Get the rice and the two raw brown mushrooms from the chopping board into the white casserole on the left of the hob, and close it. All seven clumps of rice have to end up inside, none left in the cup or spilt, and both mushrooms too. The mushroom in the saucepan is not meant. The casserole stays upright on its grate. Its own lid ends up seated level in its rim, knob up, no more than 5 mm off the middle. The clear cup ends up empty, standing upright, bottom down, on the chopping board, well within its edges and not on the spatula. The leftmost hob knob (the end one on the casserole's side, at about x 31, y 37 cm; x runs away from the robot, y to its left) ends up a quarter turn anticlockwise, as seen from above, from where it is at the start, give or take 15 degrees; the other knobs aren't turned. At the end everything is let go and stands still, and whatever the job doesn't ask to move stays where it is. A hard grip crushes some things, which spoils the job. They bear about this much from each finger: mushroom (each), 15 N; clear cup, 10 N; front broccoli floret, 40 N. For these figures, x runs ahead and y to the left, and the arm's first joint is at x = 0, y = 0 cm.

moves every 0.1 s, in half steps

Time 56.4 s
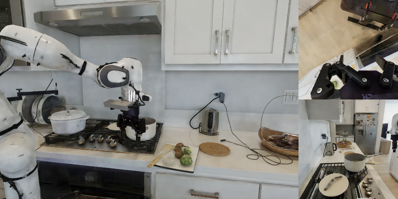C510 R477574436496600493424501565087e368487399

R480494521504494500475
R461486543506490498475
R428476581512480499478
R395466608516474497487
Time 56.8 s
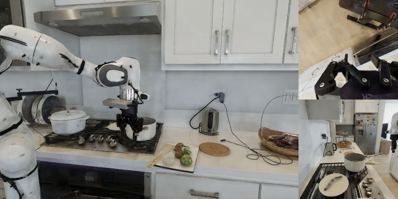C510 R474573443496600495421500561064e367487398

R372458621520468498500
R360454622520466498500
R357456617522466498500
R359460616522466500500
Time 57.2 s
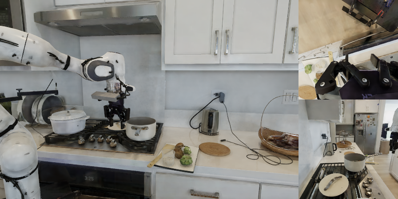C510 R456566463498600504412497547062e359489392

R361466614522468500500
R363470612520466500500
R365474614520466500500
R369476616520466498500
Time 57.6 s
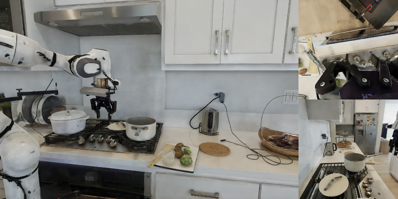C510 R436561482497599513405493530062e355492386

R372480621522468498500
R374484621522468498500
R376486623522468498500
R376488623522468498500
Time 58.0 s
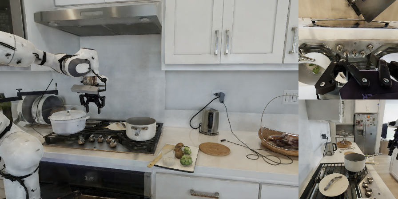C510 R417558501495597523401492513062e356492384

R378492625522468498500
R378496627522468498500
R378500629522468500500
R378500631520466500500
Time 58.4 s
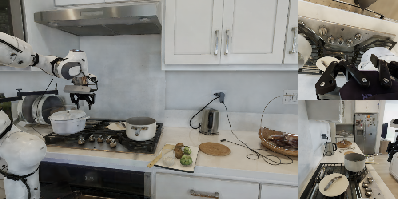C510 R397557519492594532400493496062e359491386

R380498633520466500500
R379498637520466500500
R377498639520466500500
R377500639520466502500
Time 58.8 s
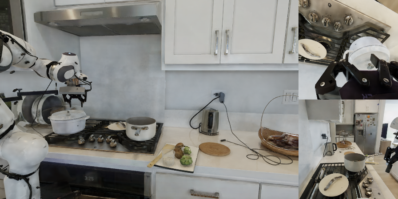C510 R379557538488591540402496479062e363488394

R377500639520466502500
R379500637518466501500
R399500617516470501500
R418500600514476501500
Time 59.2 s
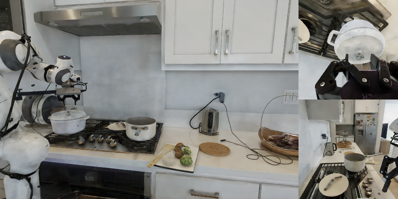C510 R361557555482587545407499464062e367486407

R451498566510484503500
R475496540506490502500
R490494521504494500500
R495490512
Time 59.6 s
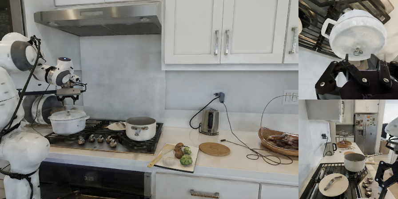C510 R357558561480586546408499460062e369486413

R495492508
R496494506
R496496504
R496498504
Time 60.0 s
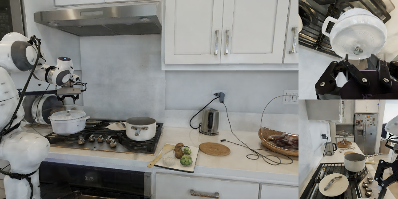C510 R357557561480586547409500459062e369486413

R498500502
hold
hold
hold
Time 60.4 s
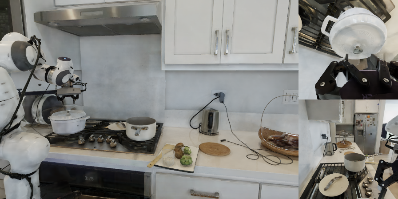C510 R357557562479586547409500459062e369486414

R489518515
R478536530
R468560546
R464576557
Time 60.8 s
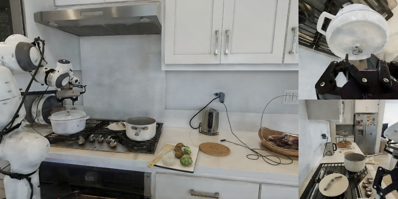C510 R353562565478585548409500458062e370486418

R472572554
R480560547
R489542535
R494530528
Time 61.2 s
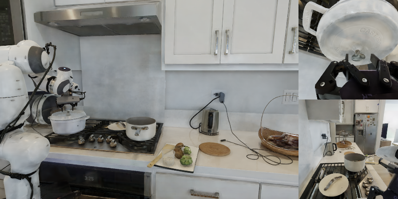C510 R350572571478585547409499458062e372488427

R499516518
R499506510
R502500504
R504496502
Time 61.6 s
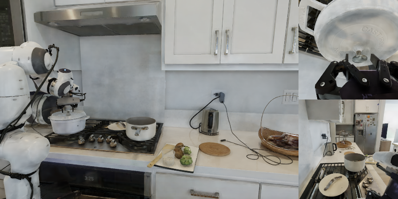C510 R349573573477585547409499458062e373488430

R504496500
R504498500
hold
hold
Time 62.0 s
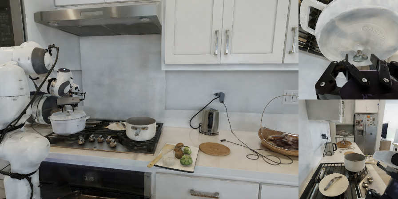C510 R350573573479586547409500459062e373488430

hold
hold
hold
R500500498500500502460
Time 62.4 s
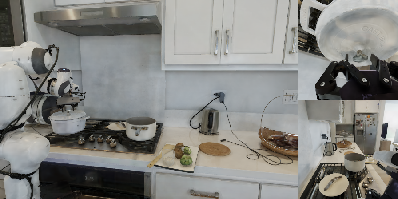C510 R350573573479586547409500459060e373488430

R500500498500500502460
R500500498500500502460
R500500498500500502460
R500500498500500502460
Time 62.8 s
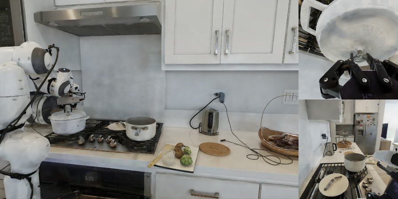C510 R350573573479586547409500459038e373488430

R498500498500500502462
R498500498500500502462
R498474498500500502462
R498450498
R498426500
R498404500
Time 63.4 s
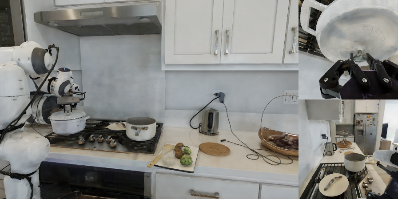C510 R350573573479587545409499459038e373488429

R500406502
R504410504
R506420506508502501490
R508428505508504501490
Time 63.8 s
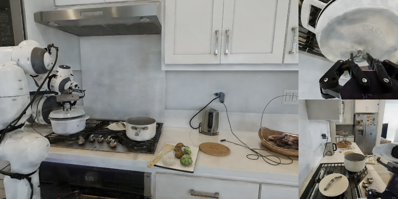C510 R349570572478587544409498458038e373488429

R508432505508504501490
R510432505508504499490
R508436505506502498490
R506454500
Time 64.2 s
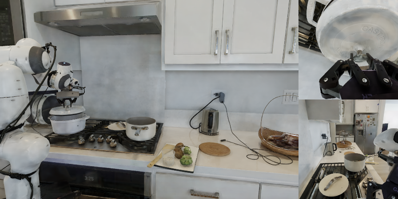C510 R349563573478586546409499459038e372488427

R502476500
hold
R500514502
R502516504
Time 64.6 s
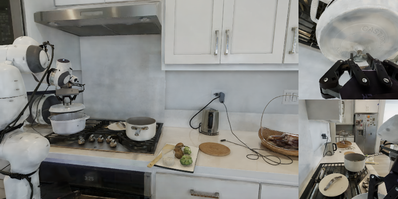C510 R350559572479586547409499459038e372487425

R502516504
R502512506
R502506506
R502500504
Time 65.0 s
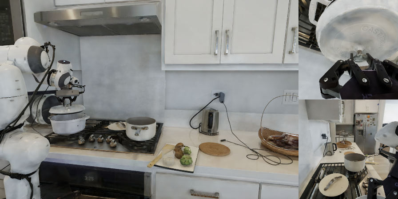C510 R350562572478586545409498459038e372487426

R502496504
R500494504
R500494504
R518494525
R537496547
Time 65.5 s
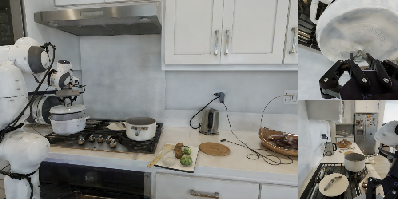C510 R351561573479586546409499460038e373488427

R568496585
R593498617
R610502641
R613506651
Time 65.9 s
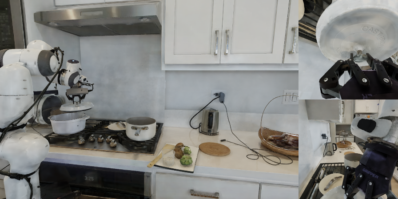C510 R365559587481585549408501462038e378491438

R610508657498494504490
R604508656498494504490
R598508656498494504490
R596508656498494504490
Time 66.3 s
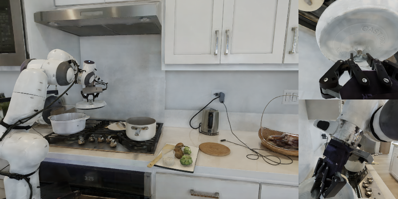C510 R383559607482585549407502462038e387502456

R576538634498494504490
R559568615498492504490
R526602578496492504490
R500624548496492504490
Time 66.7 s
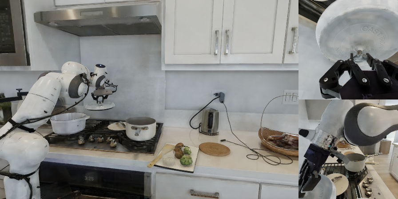C510 R396568622481585549407501462038e392516470

R482632525496494502490
R475628514498494500490
R475612506
R478602498
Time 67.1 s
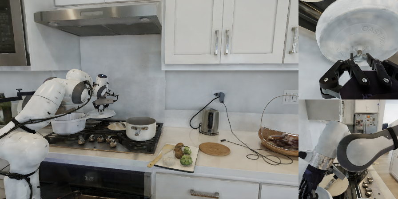C510 R395586625480585548408500461038e394523475

R480580494
R483562491
R483548491
R485544491
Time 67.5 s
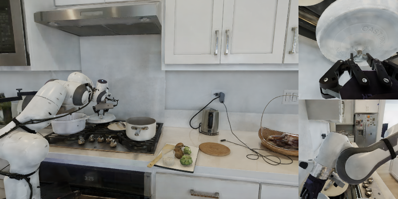C510 R395594626480585548408500461038e394525477

R485534491
R485528489
R483522489
R483518489
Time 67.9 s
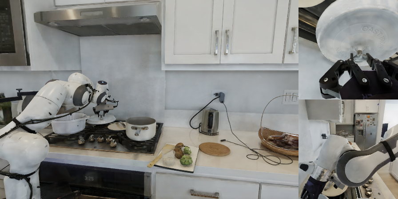C510 R395596626480585549408501461038e394525477

R483516489
R483516489
R483514491
R487508491
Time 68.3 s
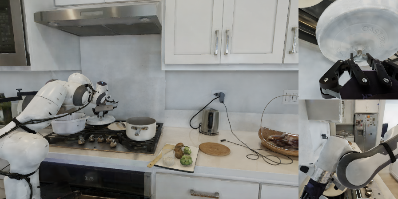C510 R394597625480585548408501460038e394525477

R490504493
R494502494
R499502492
R499502492498500502524
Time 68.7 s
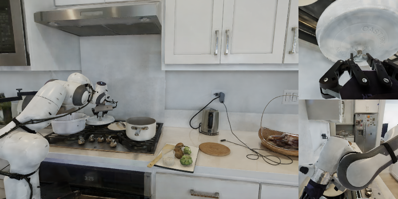C510 R393597625480585548409501459038e394525477

R500502494498500502524
R502502496498500502524
R501512492496500502518
R501534490494500502509
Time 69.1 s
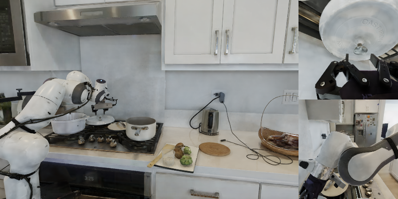C510 R393592626480584550408502460061e393523476

R501546488492500501500
R503540492494500502500
R502524500
R502510504
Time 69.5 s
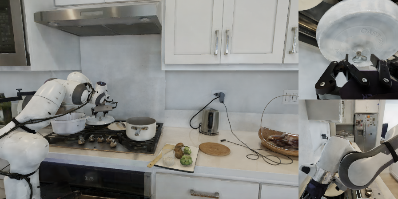C510 R393598623479586547408500460062e394524476

R500500506
R499494508
R497494508
R497494508
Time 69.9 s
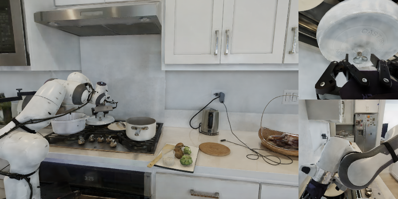C510 R393598624479585548408500460062e394524476

R498498506
R496500504
R496502504
hold
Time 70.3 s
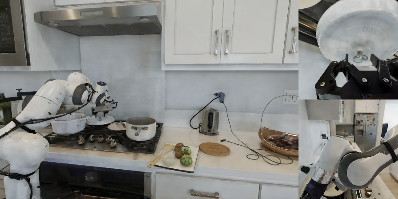C510 R393597624479585548408500460062e394524476

hold
hold
hold
R507472485500500498514
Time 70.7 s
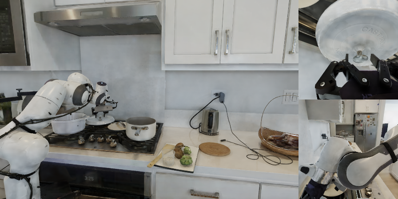C510 R393597625479585548408500460063e394524476

R514446469500500500514
R533410438498500498512
R551380408494500498500
R576382373488502497500
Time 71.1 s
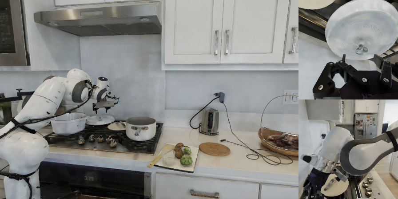C510 R398586621479585548408500460076e395519472

R594396349482504495500
R605420337478506494500
R609438334477506492500
R611450338477506492500
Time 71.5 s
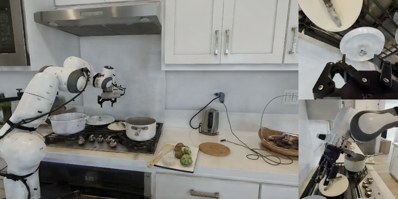C510 R415571602483590540408499462076e397507459

R612456340477506492500
R614460344479508492500
R616462346479508492500
R618470349479508492500
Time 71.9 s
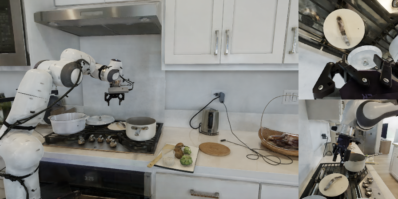C510 R434564582487594530407498464076e399500450

R620476349479508490500
R624484353479508490500
R626492353477506488500
R629500355477506488500
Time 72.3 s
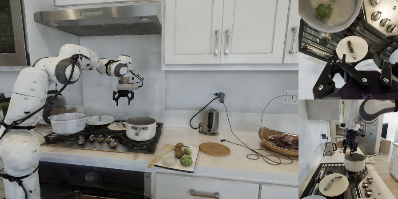C510 R453561562491598520405498468076e400498444

R629504359477506488500
R631506364479506488500
R631504366479506488500
R632502368479506490500
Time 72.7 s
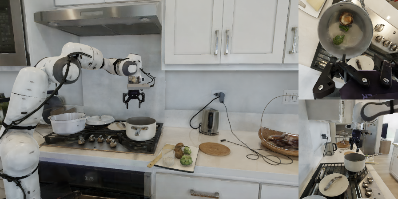C510 R474562542495599509405498470076e403497440

R634500370479506490500
R636500374479506490500
R638504380479506490500
R639510384479506490500
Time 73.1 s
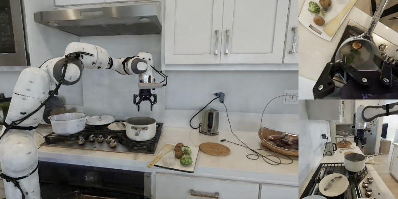C510 R494562522499600499404499473076e408499438

R643516387477506490500
R643534393477506488500
R644552399475506488500
R637580412475506490500
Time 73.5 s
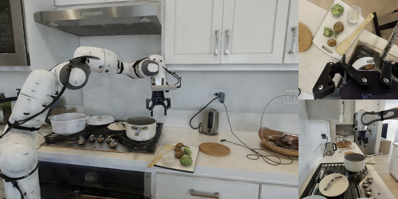C510 R514567504503599487403500476076e416504440

R630602424475506490500
R621622439477506490500
R616634453479506488500
R601616470483504487500
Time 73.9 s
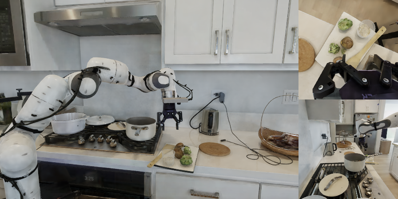C510 R529586493504597475402499479076e426513444

R586594478487502487500
R559550490493502489500
R540516497497502490500
R528494502499502490500
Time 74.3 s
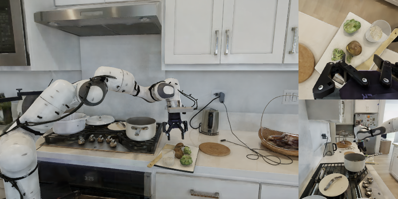C510 R536596491505595471402499480076e431521447

R522486500499502490500
R518490497499502492500
R514496497499502492500
R510500497498502494500
